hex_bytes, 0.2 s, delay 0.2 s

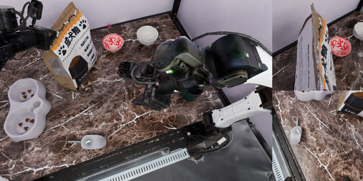R 10 436 207, -67 73 12, 16 0 99, 60. L -306 490 471, 30 55 78, 95 -8 -31, 11. Camera 790, 1 90 44, 100 -1 0

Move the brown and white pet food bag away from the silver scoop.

8008008008008008005C280480E7FB7FD8117F7FFF
